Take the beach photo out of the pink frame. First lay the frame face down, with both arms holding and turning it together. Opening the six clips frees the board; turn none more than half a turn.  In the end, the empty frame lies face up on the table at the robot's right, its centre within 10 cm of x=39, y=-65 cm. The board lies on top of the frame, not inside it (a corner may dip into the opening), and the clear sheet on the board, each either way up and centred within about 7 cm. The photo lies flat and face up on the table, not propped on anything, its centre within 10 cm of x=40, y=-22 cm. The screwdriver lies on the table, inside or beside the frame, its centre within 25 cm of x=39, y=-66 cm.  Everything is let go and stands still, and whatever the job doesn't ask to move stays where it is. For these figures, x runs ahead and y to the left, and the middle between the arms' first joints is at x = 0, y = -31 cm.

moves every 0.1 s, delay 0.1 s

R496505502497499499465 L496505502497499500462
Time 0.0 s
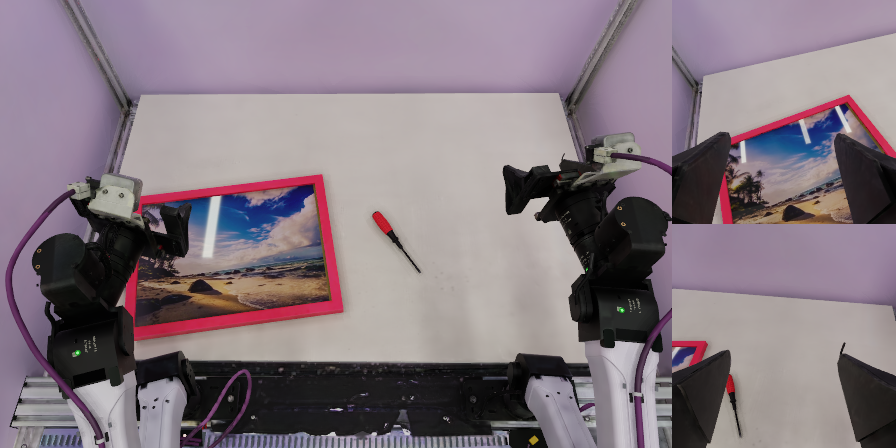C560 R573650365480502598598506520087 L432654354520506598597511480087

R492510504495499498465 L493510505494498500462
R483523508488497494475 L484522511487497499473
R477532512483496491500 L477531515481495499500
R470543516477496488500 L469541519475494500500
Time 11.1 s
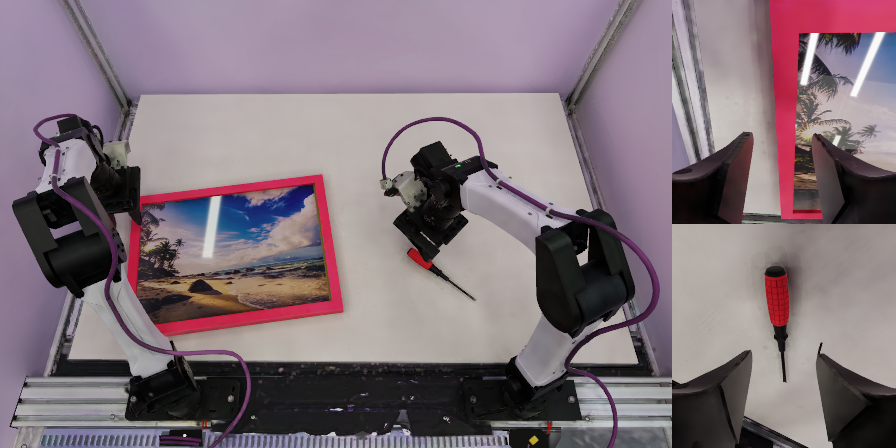C560 R546724366485598513568501573052 L386727385497598520599500513050

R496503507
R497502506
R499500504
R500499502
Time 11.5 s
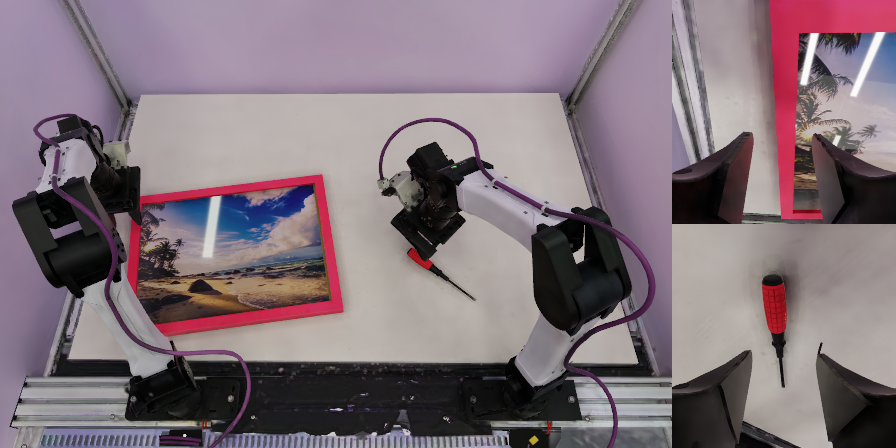C560 R545725368486598515568499573052 L386727385497598520599500513050

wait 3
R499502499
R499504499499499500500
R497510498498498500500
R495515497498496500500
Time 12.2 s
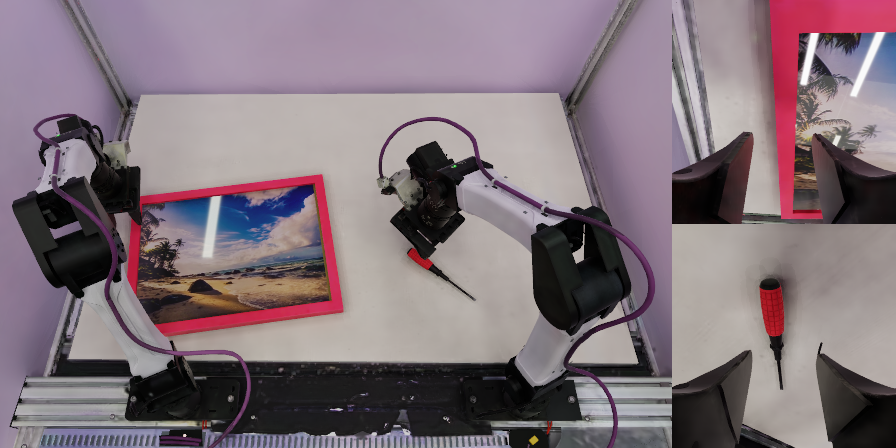C560 R545725368485598515568499573052 L386727385497598520599500513050

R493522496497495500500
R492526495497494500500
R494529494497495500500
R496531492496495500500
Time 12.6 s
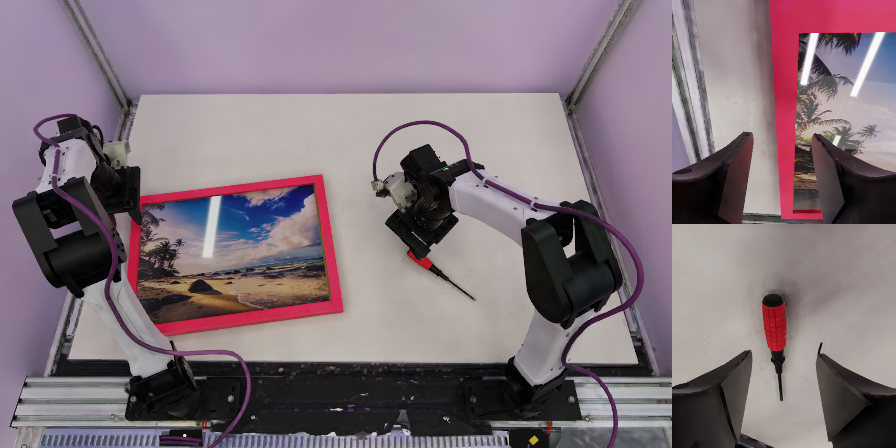C560 R543729370485598515566499575052 L386727385497598520599500513050

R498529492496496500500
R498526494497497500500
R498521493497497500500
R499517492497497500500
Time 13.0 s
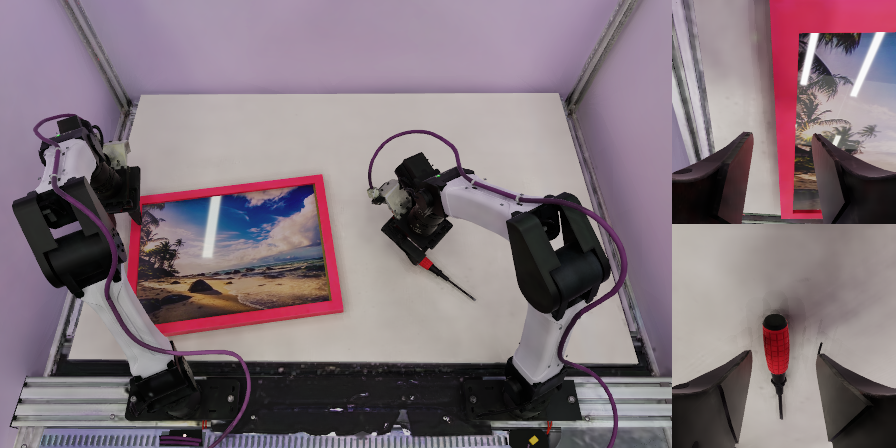C560 R541735370486598514565499576052 L386727385497598520599500513050

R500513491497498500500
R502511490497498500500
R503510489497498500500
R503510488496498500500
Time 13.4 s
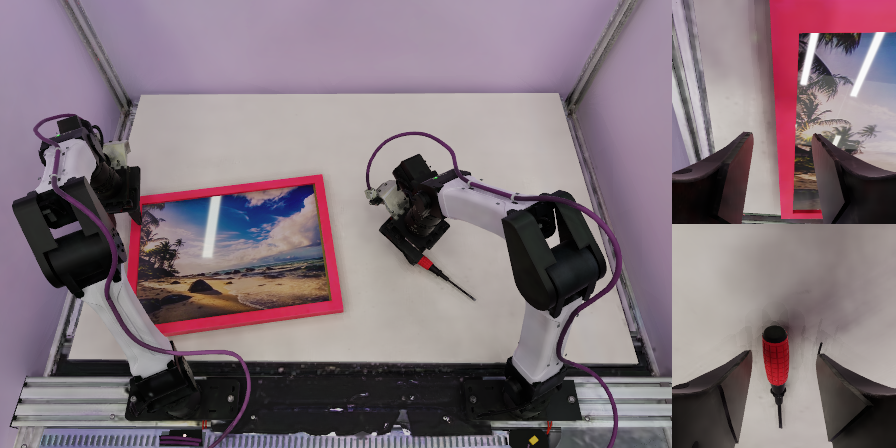C560 R541737371485598515565498576052 L386727385497598520599500513050

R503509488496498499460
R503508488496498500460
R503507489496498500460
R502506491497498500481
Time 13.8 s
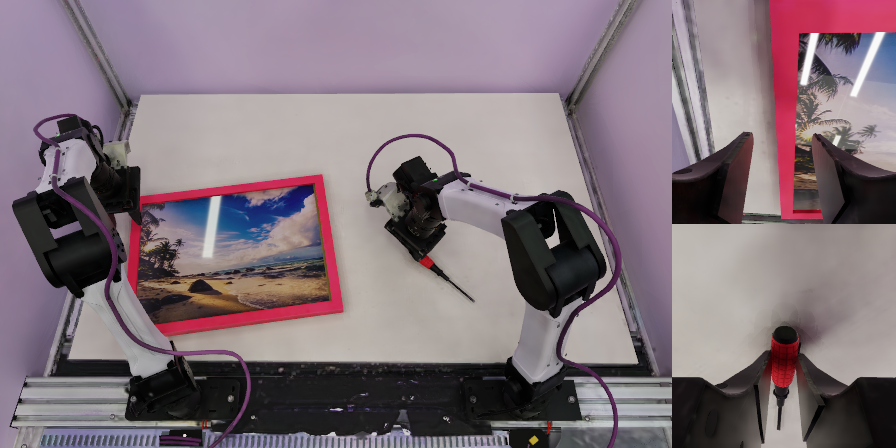C560 R541737370485598514565499576019 L386727385497598520599500513050

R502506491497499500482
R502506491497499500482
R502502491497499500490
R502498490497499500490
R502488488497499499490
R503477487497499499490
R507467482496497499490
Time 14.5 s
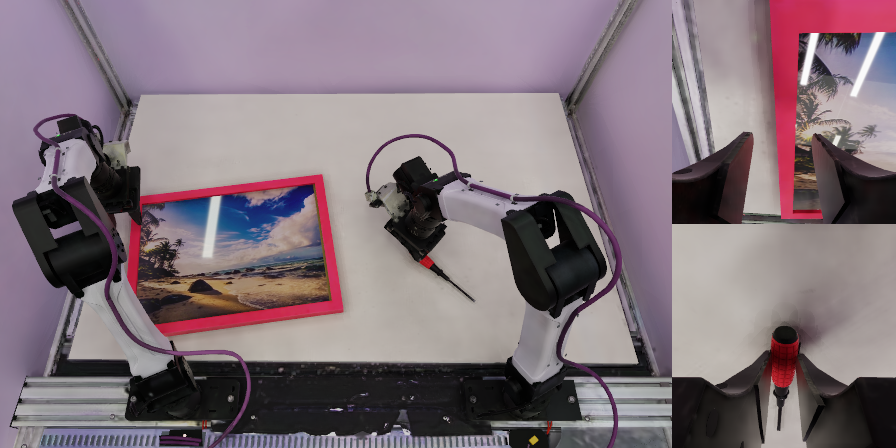C560 R541737370485598514564499577019 L386727385497598520599500513050

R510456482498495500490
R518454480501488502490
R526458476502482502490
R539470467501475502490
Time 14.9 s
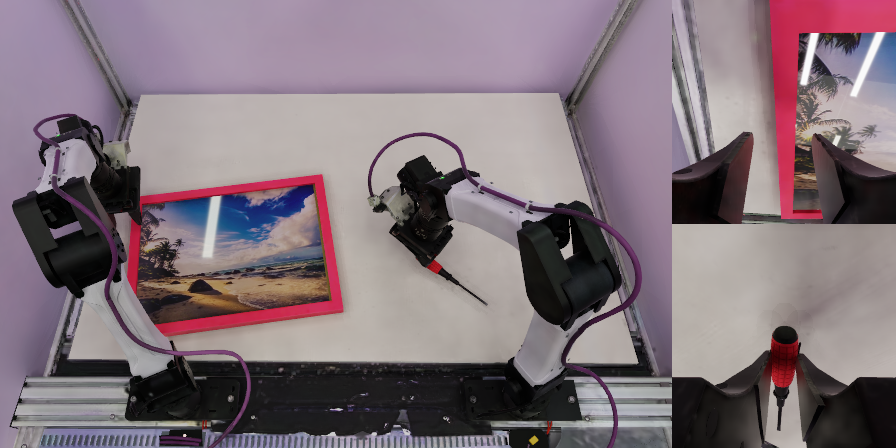C560 R544728364484598511557500582019 L386727385497598520599500513050

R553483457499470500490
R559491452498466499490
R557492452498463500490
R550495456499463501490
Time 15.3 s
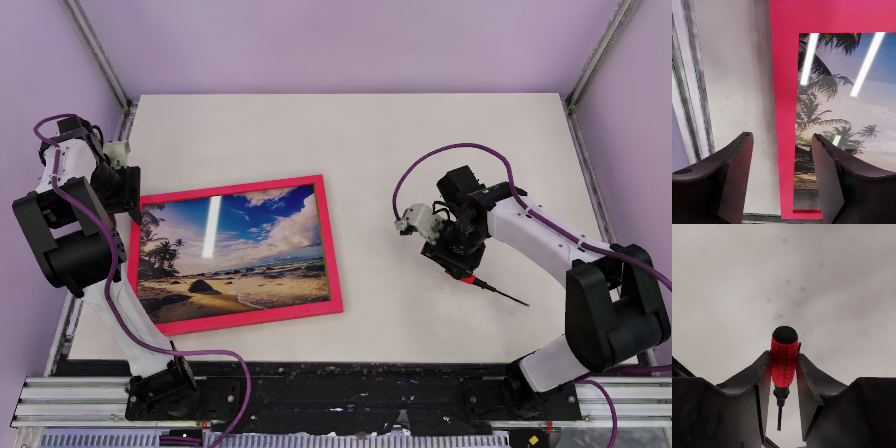C560 R561724351482598506534500594019 L386727385497598520599500513050

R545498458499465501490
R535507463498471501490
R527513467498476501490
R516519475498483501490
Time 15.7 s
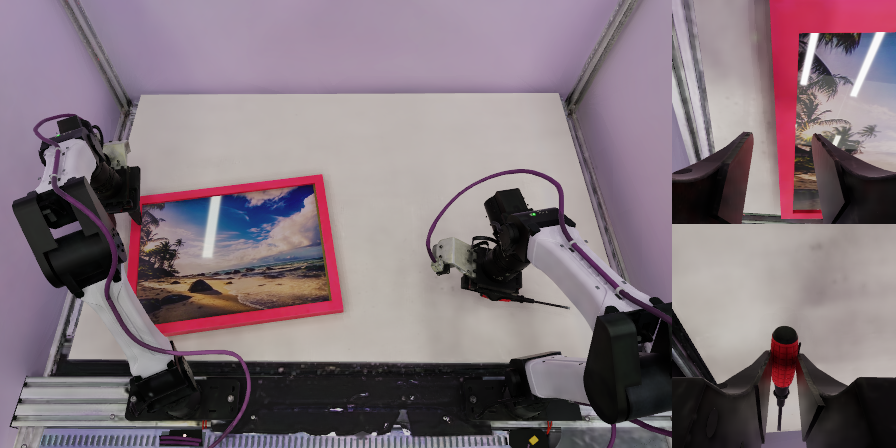C560 R574726341481598501508500600019 L386727385497598520599500513050

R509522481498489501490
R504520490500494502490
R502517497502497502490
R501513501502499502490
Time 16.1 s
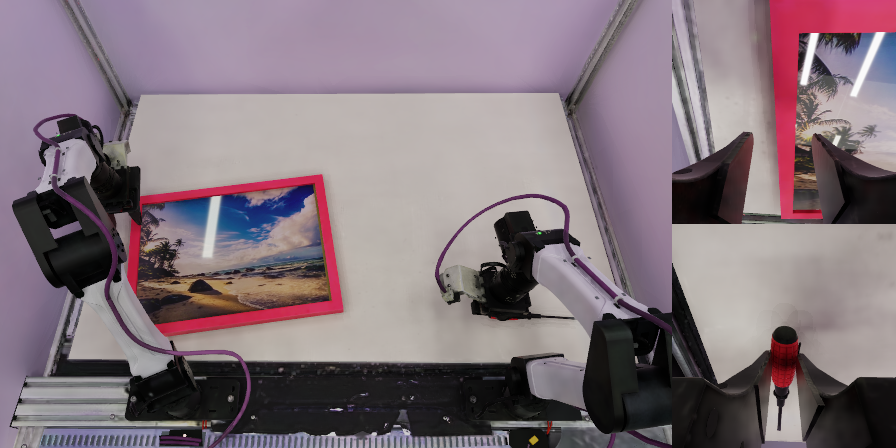C560 R577733335482598496500504600019 L386727385497598520599500513050

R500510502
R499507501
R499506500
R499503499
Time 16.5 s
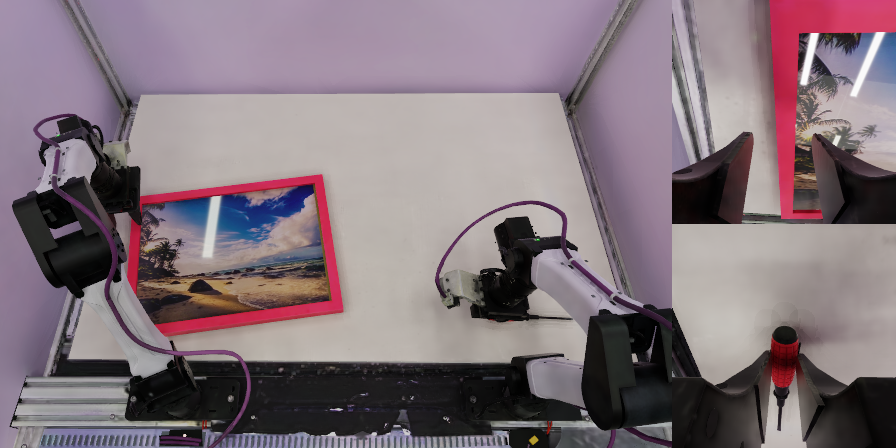C560 R577736336481598498498501600019 L386727385497598520599500513050

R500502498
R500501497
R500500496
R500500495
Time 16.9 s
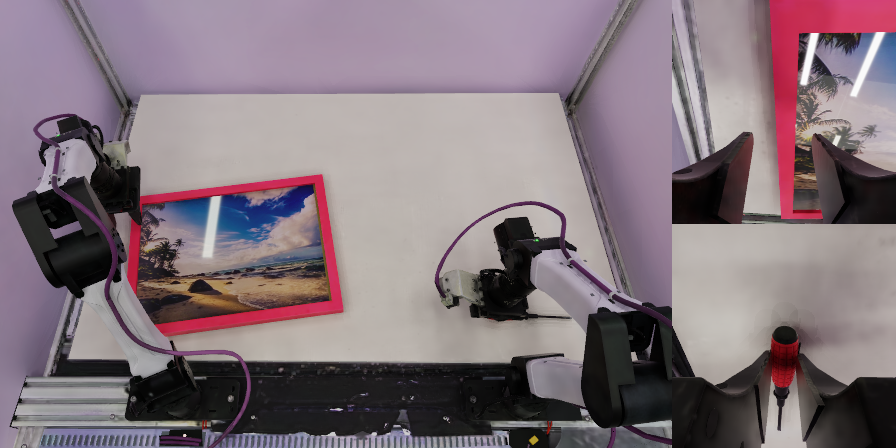C560 R577737336481598499498500600019 L386727385497598520599500513050

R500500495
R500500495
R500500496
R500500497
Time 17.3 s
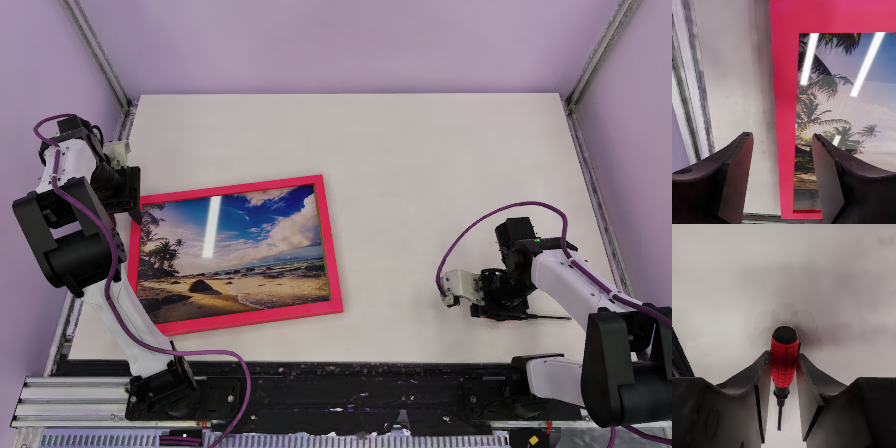C560 R577737336480598499499500600019 L386727385497598520599500513050

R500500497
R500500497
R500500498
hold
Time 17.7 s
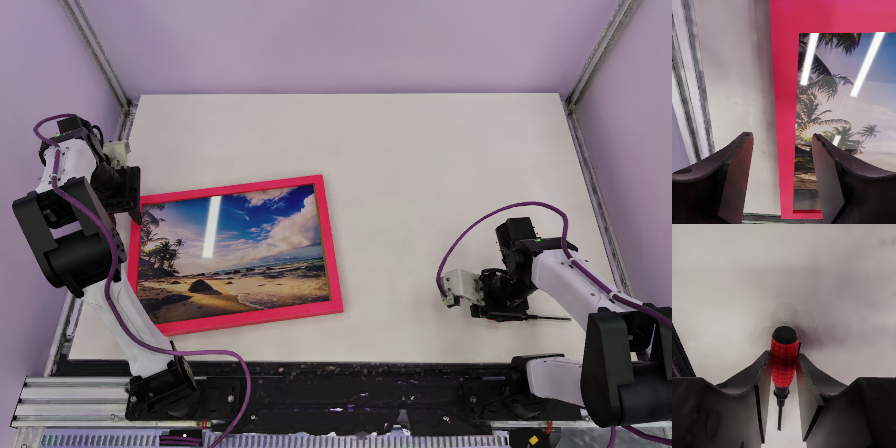C560 R577737336480598499499501600019 L386727385497598520599500513050

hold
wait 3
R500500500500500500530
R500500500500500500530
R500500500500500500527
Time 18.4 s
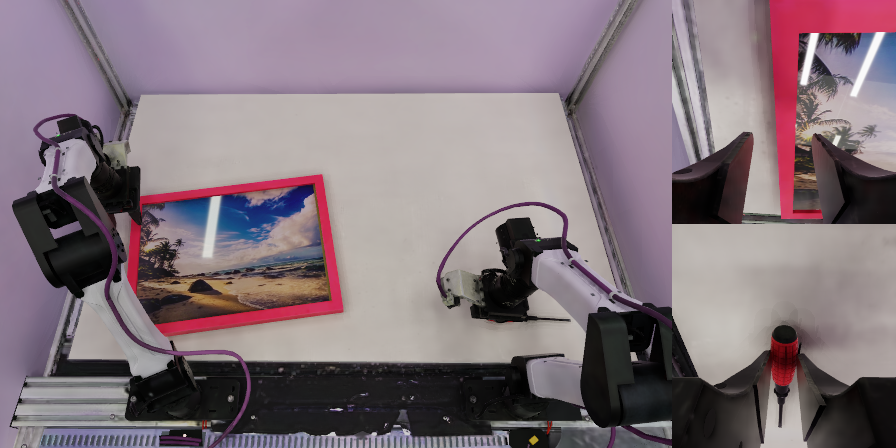C560 R577737336480598498499502600046 L386727385497598520599500513050

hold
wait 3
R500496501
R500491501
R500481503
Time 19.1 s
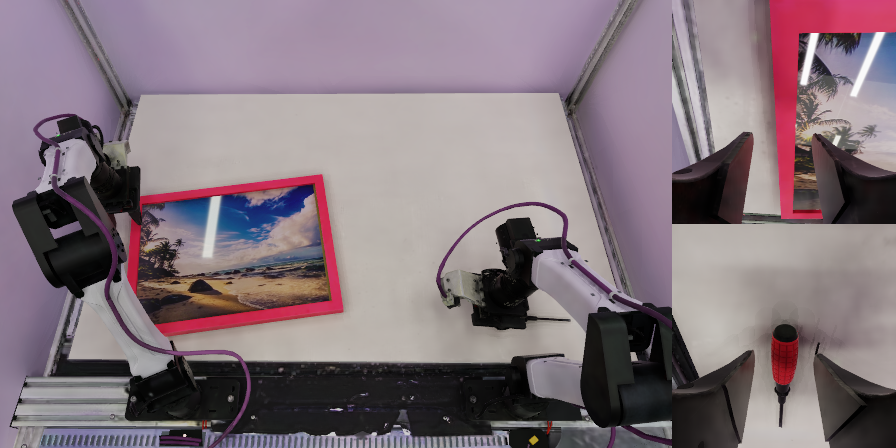C560 R577737335480598497499503600048 L386727385497598520599500513050

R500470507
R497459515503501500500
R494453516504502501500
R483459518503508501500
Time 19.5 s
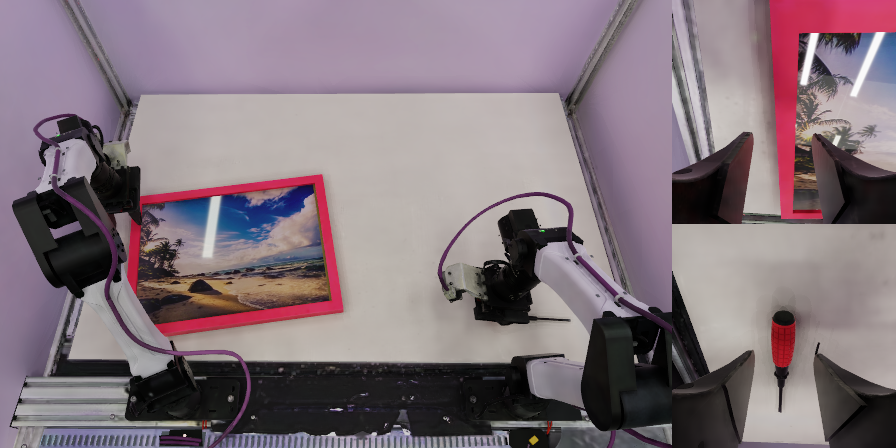C560 R577728338480598498499502600048 L386727385497598520599500513050

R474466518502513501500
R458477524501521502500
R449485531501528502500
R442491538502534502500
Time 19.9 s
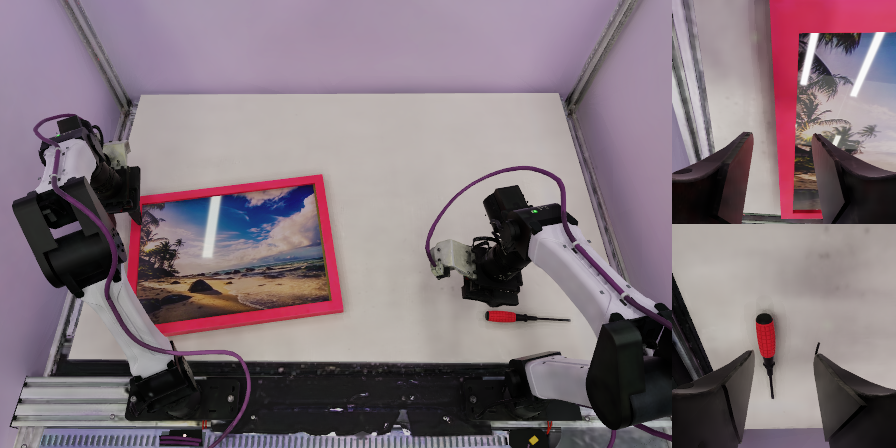C560 R566721342479598498509504600048 L386727385497598520599500513050

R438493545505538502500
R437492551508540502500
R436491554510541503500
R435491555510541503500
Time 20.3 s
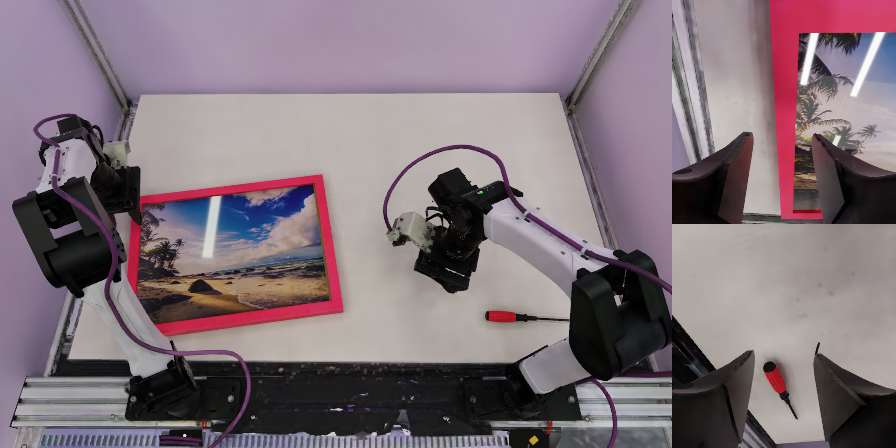C560 R550721350480598502534505594048 L386727385497598520599500513050

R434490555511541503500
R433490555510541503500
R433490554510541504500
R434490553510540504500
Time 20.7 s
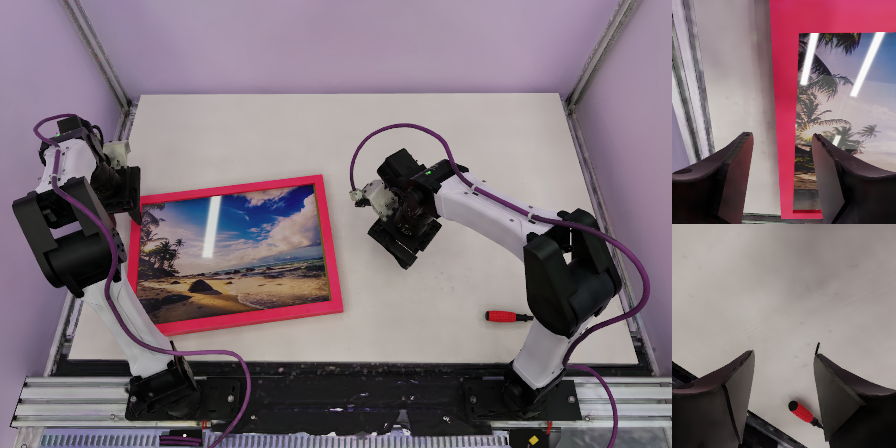C560 R531721363483598511563502578048 L386727385497598520599500513050

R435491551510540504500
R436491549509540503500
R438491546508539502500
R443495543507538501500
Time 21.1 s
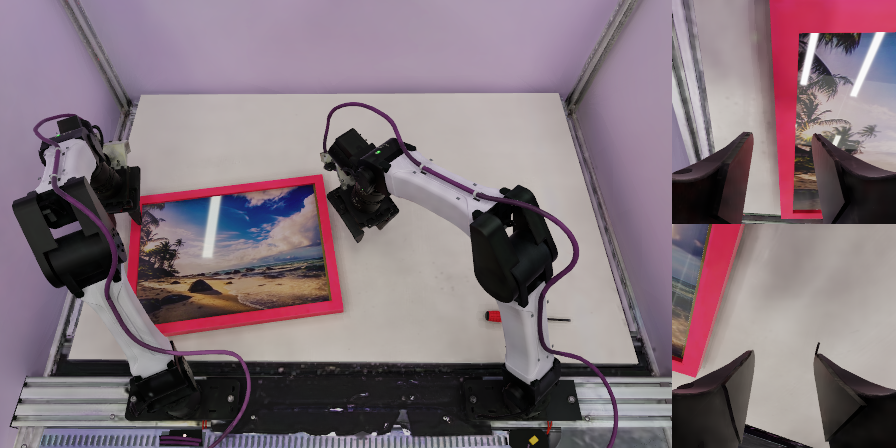C560 R507721379486597522587501550048 L386727385497598520599500513050

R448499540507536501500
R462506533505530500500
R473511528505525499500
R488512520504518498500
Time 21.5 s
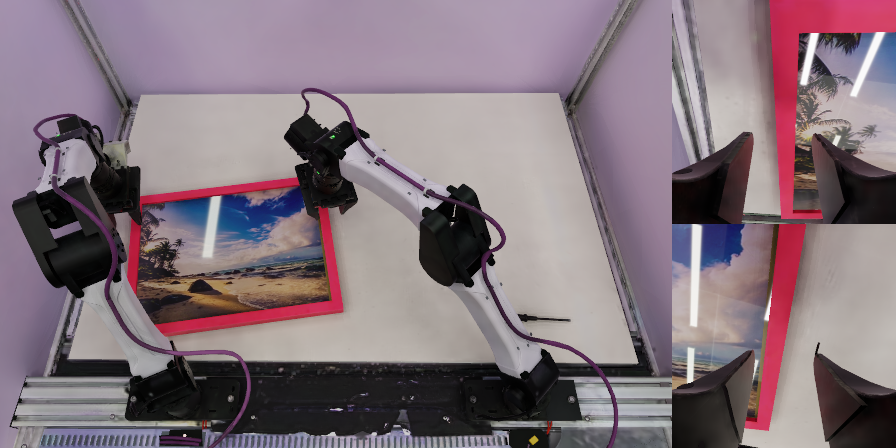C560 R491725390491596528597502525048 L386727385497598520599500513050

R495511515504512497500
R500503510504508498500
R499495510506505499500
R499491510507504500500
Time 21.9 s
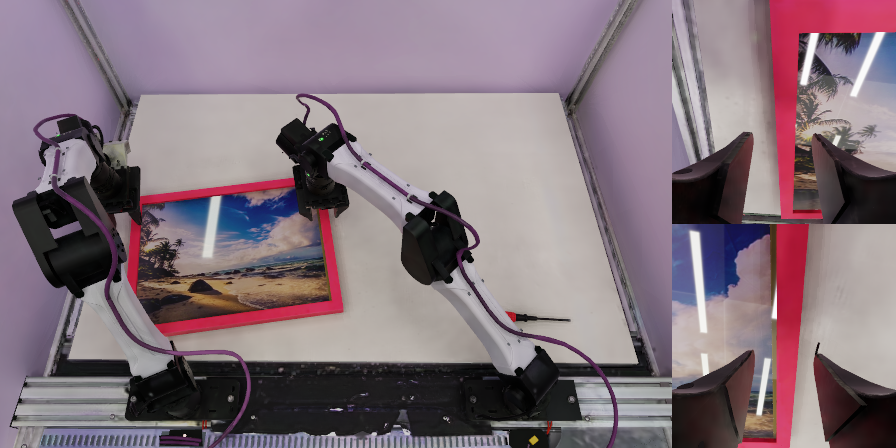C560 R490730391495597526599500517048 L386727385497598520599500513050

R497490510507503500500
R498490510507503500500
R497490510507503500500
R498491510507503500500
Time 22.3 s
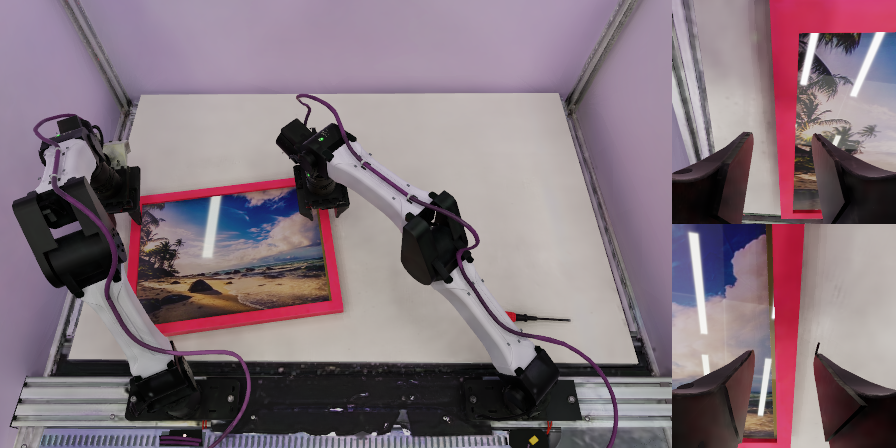C560 R491730391497596527599499516048 L386727385497598520599500513050

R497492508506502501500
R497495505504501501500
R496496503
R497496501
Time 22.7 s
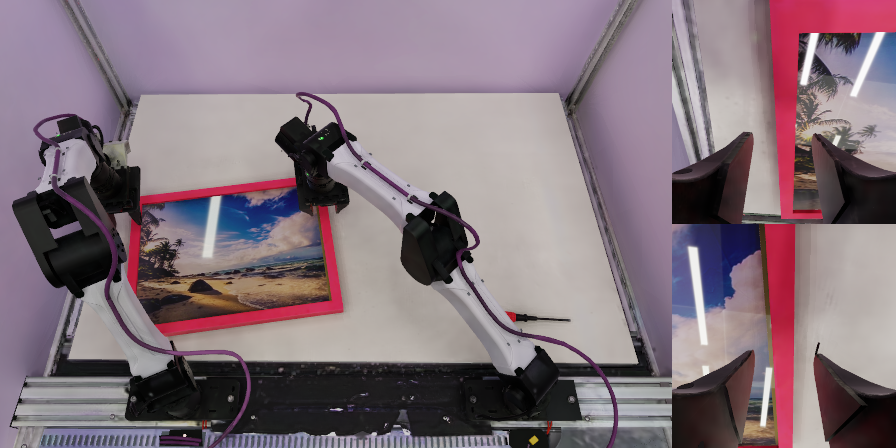C560 R490729394498595532599498514048 L386727385497598520599500513050

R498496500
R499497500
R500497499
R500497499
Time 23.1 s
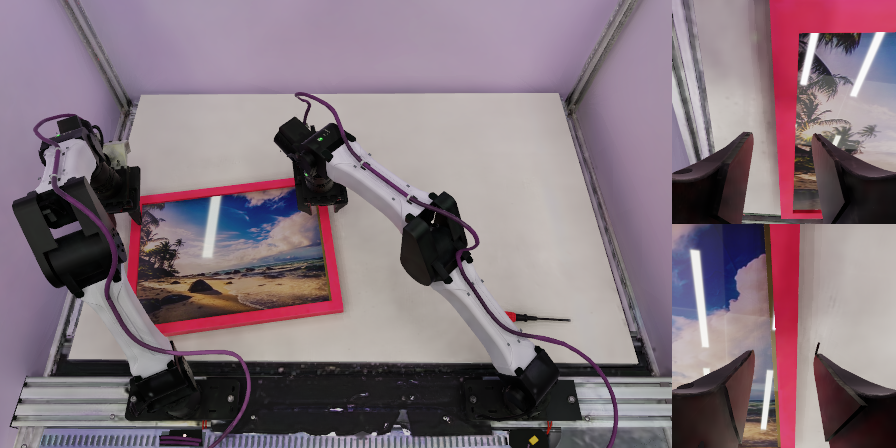C560 R490729394497595532599498514048 L386727385497598520599500513050

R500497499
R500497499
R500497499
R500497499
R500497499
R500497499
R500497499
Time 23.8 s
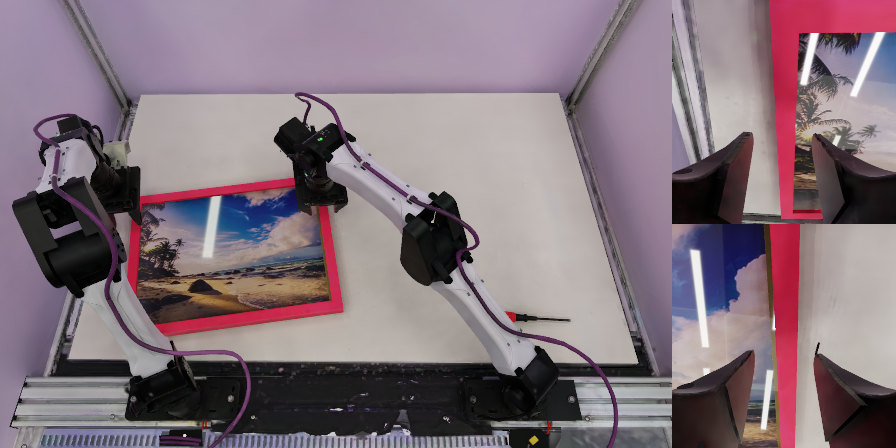C560 R490729394497595532599499514048 L386727385497598520599500513050

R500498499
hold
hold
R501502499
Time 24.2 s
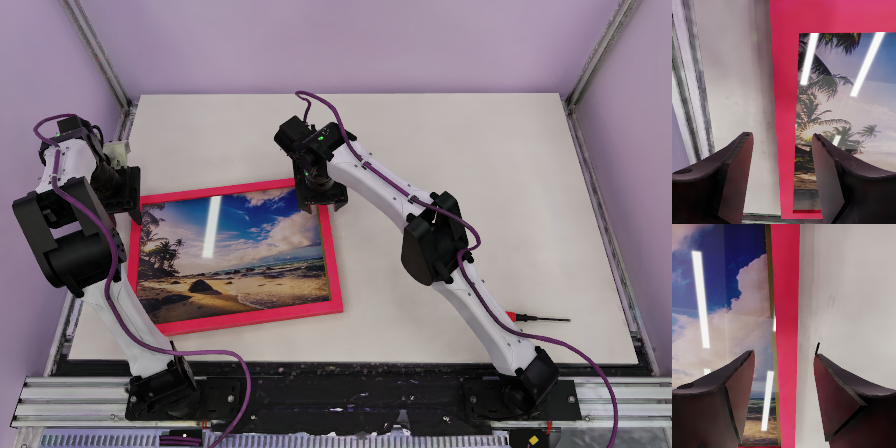C560 R490728394497594533599499514048 L386727385497598520599500513050

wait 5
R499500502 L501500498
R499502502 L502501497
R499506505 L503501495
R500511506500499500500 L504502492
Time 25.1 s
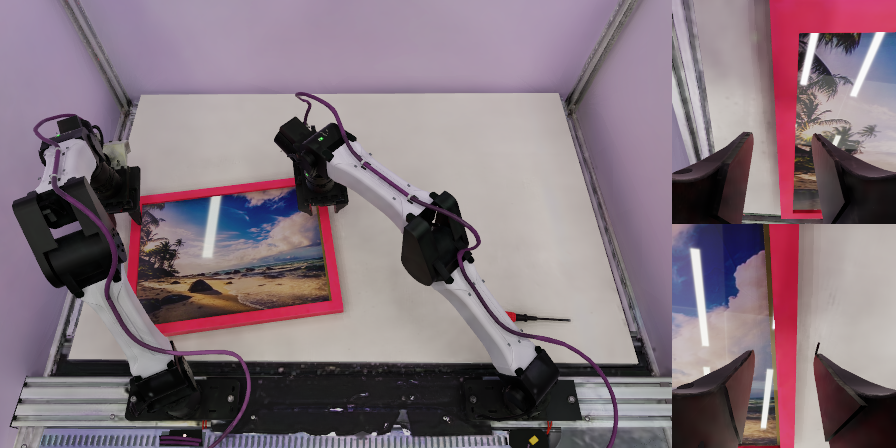C560 R490728393497595532599499514048 L386728385498598520599500513050

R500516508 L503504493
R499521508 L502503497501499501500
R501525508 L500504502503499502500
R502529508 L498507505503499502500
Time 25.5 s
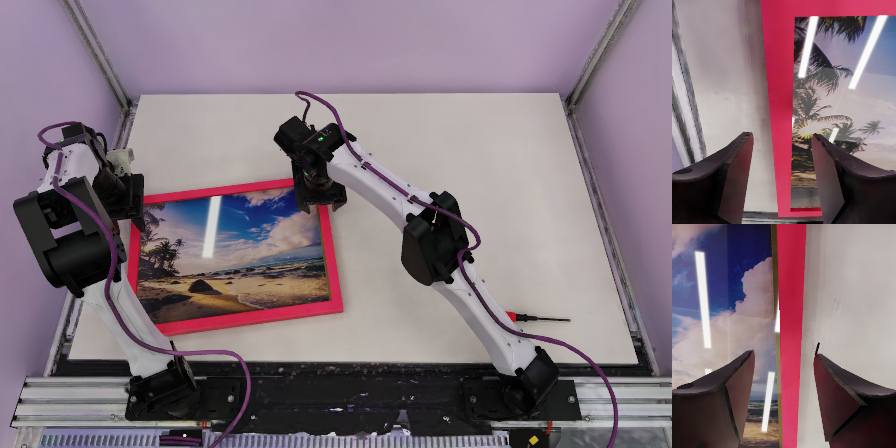C560 R489728395494594534599501515048 L387731382499599517599499513050

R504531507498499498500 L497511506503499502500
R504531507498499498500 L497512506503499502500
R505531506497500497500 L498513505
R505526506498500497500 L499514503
